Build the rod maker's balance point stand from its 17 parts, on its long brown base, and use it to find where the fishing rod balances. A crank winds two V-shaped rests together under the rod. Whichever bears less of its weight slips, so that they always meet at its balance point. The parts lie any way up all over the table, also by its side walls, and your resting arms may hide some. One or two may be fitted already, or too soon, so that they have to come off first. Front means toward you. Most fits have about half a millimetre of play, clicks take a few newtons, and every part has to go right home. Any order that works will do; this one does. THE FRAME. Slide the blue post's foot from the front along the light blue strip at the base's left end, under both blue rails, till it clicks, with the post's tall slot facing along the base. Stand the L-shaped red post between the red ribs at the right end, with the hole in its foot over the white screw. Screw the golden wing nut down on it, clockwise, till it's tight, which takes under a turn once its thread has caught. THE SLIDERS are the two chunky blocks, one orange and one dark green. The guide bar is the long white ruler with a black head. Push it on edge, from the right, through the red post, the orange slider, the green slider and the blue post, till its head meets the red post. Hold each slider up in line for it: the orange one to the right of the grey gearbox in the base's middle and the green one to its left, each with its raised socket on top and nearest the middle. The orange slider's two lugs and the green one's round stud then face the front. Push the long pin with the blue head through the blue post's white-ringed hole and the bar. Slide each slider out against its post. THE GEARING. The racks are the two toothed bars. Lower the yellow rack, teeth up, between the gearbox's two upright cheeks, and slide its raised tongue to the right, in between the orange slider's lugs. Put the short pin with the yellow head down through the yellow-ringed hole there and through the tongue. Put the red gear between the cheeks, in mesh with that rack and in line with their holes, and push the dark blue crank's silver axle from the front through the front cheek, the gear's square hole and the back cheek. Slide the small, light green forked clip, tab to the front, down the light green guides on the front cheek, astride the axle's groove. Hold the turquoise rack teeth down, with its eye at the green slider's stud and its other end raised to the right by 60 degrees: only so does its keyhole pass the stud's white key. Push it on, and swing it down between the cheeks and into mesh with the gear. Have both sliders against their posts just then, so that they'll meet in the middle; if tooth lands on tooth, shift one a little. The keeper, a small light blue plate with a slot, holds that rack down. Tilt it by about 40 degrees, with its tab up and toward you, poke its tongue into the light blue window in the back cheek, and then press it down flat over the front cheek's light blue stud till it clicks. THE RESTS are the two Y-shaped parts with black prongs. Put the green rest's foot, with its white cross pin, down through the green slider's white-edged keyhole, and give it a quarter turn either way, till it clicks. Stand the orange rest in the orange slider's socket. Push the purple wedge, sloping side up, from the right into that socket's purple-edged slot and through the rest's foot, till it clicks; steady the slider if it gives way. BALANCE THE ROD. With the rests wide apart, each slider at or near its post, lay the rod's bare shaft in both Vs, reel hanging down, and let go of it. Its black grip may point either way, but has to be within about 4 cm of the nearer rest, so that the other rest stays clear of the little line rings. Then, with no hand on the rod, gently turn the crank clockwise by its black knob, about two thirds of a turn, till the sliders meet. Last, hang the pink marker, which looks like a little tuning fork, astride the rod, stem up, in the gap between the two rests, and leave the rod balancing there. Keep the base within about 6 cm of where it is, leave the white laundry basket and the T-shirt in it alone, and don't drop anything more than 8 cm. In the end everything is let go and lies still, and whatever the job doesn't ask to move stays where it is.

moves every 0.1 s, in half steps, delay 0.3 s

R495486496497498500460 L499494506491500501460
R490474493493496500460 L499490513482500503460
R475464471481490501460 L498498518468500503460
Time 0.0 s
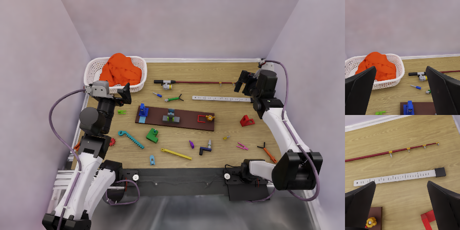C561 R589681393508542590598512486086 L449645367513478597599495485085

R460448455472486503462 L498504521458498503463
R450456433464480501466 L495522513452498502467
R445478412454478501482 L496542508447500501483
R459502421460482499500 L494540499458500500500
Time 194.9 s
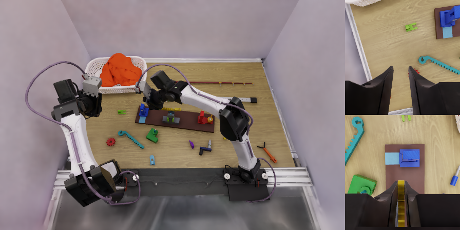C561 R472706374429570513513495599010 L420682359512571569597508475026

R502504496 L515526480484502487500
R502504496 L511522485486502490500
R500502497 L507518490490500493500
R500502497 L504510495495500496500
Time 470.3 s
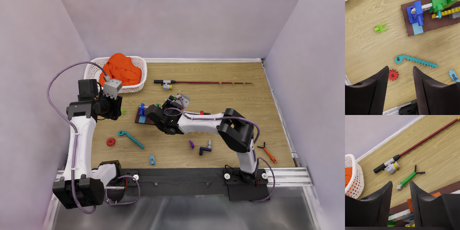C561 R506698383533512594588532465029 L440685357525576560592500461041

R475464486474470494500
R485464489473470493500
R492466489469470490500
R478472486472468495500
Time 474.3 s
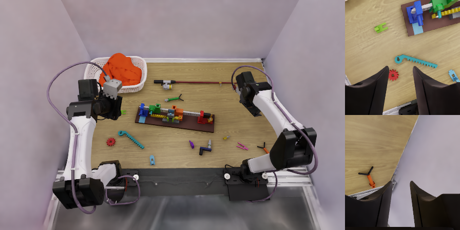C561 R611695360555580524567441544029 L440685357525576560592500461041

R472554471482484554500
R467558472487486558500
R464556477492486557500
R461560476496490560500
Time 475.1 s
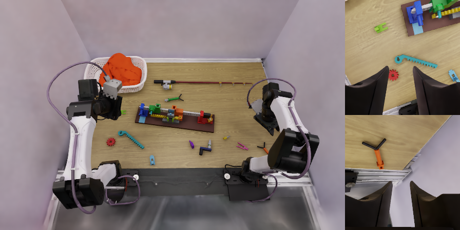C561 R622707340534594496581473552029 L440685357525576560592500461041

R449556524521494544500
R454548535525494539500
R458540545526494533500
R458530552528492529500
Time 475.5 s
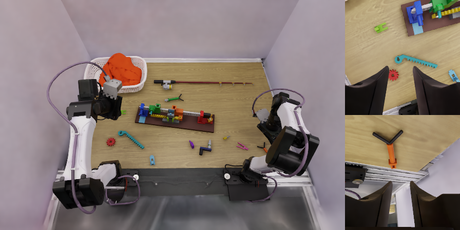C561 R623715330519597487587490548029 L440685357525576560592500461041

R457528553527492527500
R457526553527492525500
R457528550526494523500
R458528552526494523500
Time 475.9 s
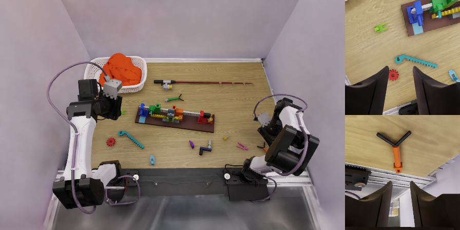C561 R623720327512598487588495547029 L440685357525576560592500461041

R459526553526494523500
R461522555528494522500
R459518556527492520500
R459516559527492520500
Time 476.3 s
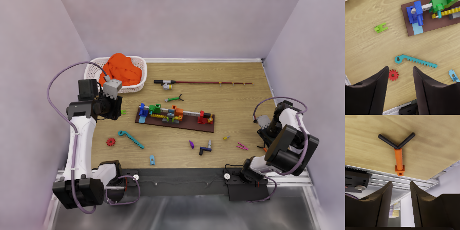C561 R623723325511598486589497546029 L440685357525576560592500461041

R459512559527492520500
R460510561527492520500
R459510559525492521500
R459510559525494521500
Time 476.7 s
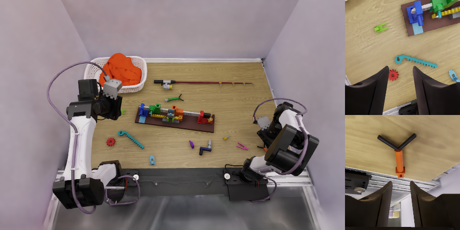C561 R624724325511599487589497546029 L440685357525576560592500461041

R459508553524494520500
R462506547521496519500
R468504535517498517500
R476502525513500515500
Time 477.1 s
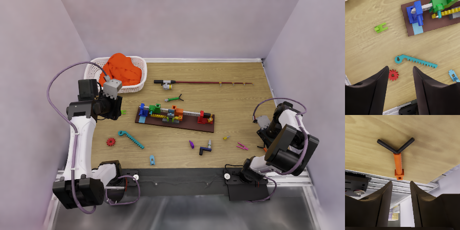C561 R623724327510599490588496547029 L440685357525576560592500461041

R483500517510502510500
R488498514507502507500
R494498509505502504500
R497496507
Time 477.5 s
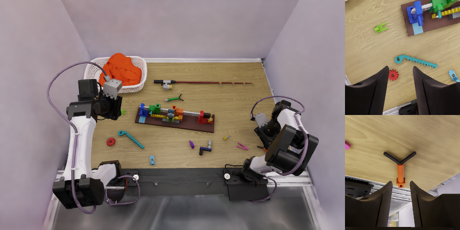C561 R620725330504600496587499549029 L440685357525576560592500461041

hold
hold
hold
hold
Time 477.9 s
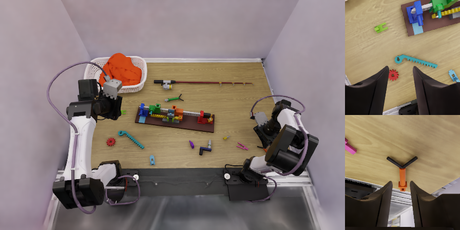C561 R618725332502600498588499548029 L440685357525576560592500461041

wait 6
R504516492
R508528487
R510532486
R509538481
R509536481
R509538481
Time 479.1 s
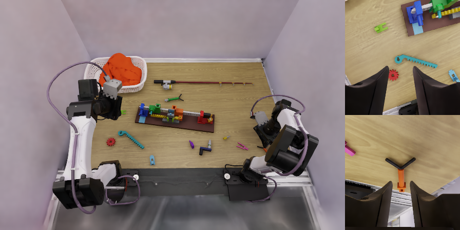C561 R619726332502600499588498548029 L440685357525576560592500461041

R508538480
R506534481
R504532482
R504532482
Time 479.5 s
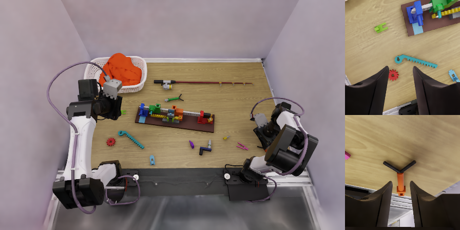C561 R620729331503600500588497548029 L440685357525576560592500461041

R505532479
R503528480
R502522482
R501520484
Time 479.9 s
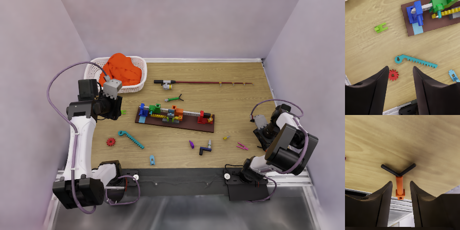C561 R620732331503600500588497548029 L440685357525576560592500461041

R498518484495498503500
R499518481495500503500
R498518480493500505500
R497516482495500503500
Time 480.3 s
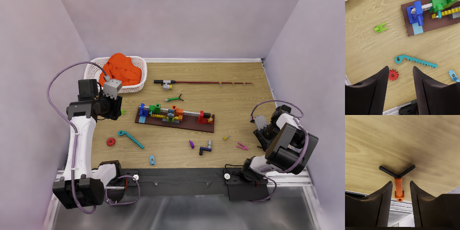C561 R621732331504600501588496548029 L440685357525576560592500461041

R497510492
hold
hold
hold
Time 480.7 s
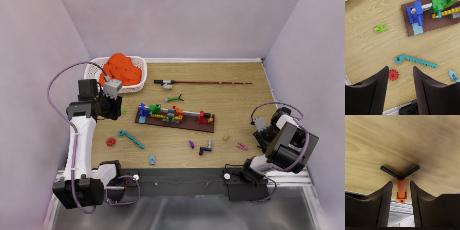C561 R621735328502600498588499548029 L440685357525576560592500461041

hold
hold
R500498500500500500471
R500498500500500500471
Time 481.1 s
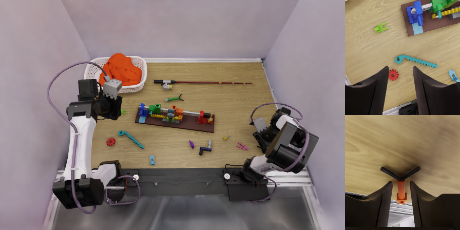C561 R621735328502600499588499548029 L440685357525576560592500461041

R500498500500500500481
R500498500500500500489
R500498500500500500489
R500498500500500500489
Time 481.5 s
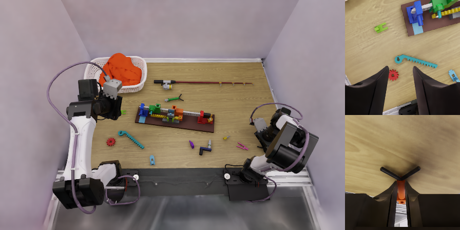C561 R621735328502600499588499548011 L440685357525576560592500461041

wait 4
R500492500
R500484500
R500476500
R501468502
R503472505
R503480505
R502488503
R502490503
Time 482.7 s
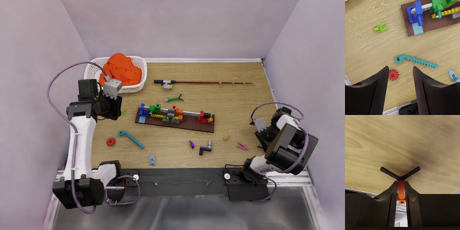C561 R621732328502600499588498548011 L440685357525576560592500461041

R503490505
R505492507
R503494505
R502496503
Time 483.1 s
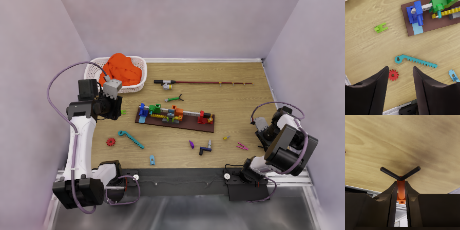C561 R620731328502600498588499548011 L440685357525576560592500461041

hold
hold
hold
hold
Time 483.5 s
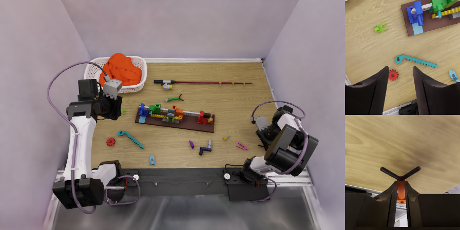C561 R621731329502600499588498548011 L440685357525576560592500461041

R498488511503500500490 L505490507501500502500
R498476521506498501490 L509480513502500503500
R490472549516498501490 L525486531507500510500
R483474569524498503490 L538496549511498512500
R475482575526498506490 L538504554515494511500
R467486585530500508490 L536516558520488510500
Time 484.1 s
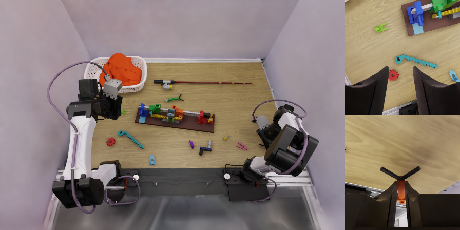C561 R622728331503600501588497548011 L441684357525576560592501461041

R467488595536502509490 L537530555521484509500
R463488607539502509490 L545538556523484508500
R470492592533502508490 L536524550522484504500
R466490593534500510490 L536522548524482500500
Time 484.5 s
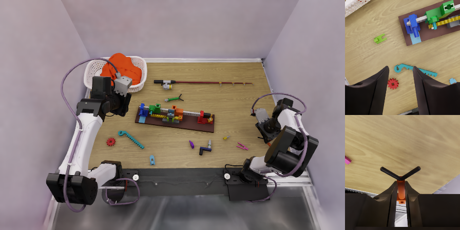C561 R618725340501599512586493550011 L449687363522574563591508459041

R460492595534500513490 L541522544529482496500
R451490604538498515490 L552530539531482495500
R458492593532498514490 L548522532527486496500
R456488593533498516490 L545516529529484492500
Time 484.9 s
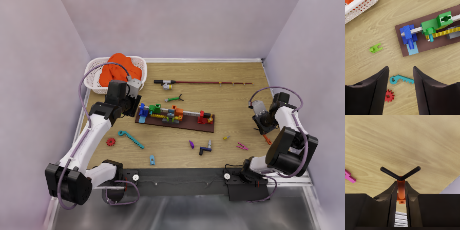C561 R615723350499597524586489550011 L455692367519571568591513461041

R450484595533496516490 L547516525531482488500
R438480603536494519490 L556530514531484485500
R446482590532494517490 L547522511527486486500
R442480588531494520490 L542518507529484482500
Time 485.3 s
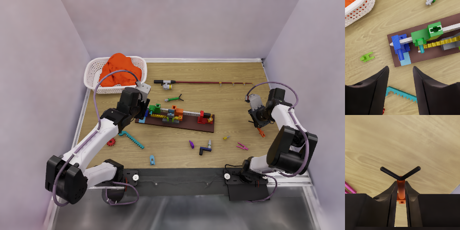C561 R609722361493593537585487550011 L465699369518563575592516465041

R437478587532494521490 L541518503531482478500
R427472594536492523490 L547528491533482474500
R436474582531492520490 L540518494528486477500
R432470580531492522490 L528510495529484475500
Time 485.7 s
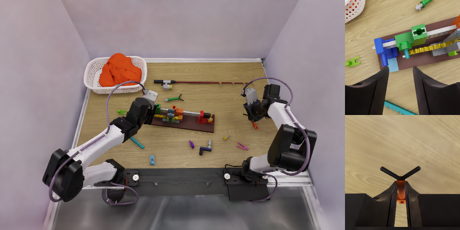C561 R601720371485587546584487552011 L472707367519555581594514468041

R426466579532490524490 L523504494527482473500
R414462583534486527490 L522514482526484471500
R426466572529488524490 L518510484521486475500
R422462570529488524490 L510502493518486477500
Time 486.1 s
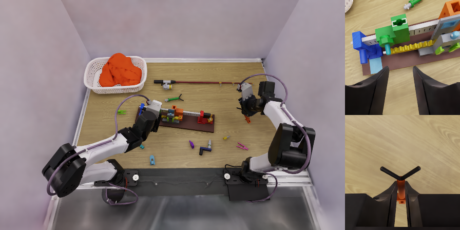C561 R593717379477581554583487554011 L478713363522546586595510471041

R418458568529486526490 L504494502518486480500
R405454570531482530490 L502498499516488481500
R418458561527484525490 L500502497512490486500
R415456556527484527490 L497496500509492489500
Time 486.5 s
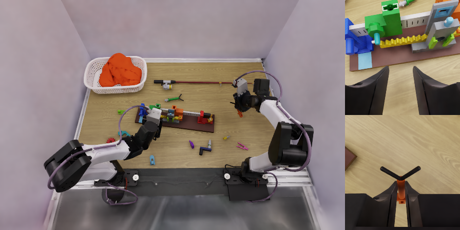C561 R583714386467573560581489558011 L481717359523540589596505473041

R408452551527482527490 L498488504509492491500
R398446550529480531490 L496488505507492493500
R414452544526482526490 L495492503505492494500
R411448541524480527490 L494494502504494495500
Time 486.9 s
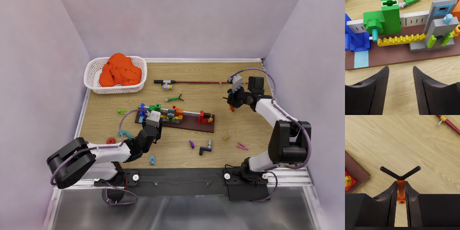C561 R573711391456565563578492562011 L482719359523536590596503474041

R408446536524478530490 L496498501503496498500
R394442534525476531490
R410450525523478528490
R409446521523478528490
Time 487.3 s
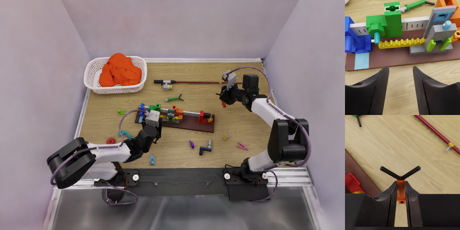C561 R562707394446556563573495568011 L481718359522534591597501476041

R407444517523476528490
R393440512522472531490
R411450509519476526490
R412446504519476526490
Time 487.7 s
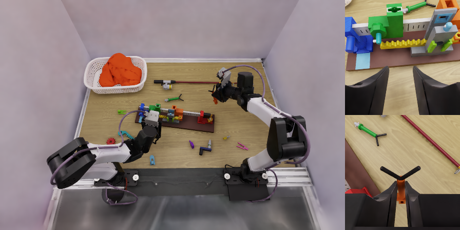C561 R551702396435546561567498574011 L481717359522533592597501477041

R411442499520474528490
R397438493521470529490
R415448494519474526490
R417448488517474527490
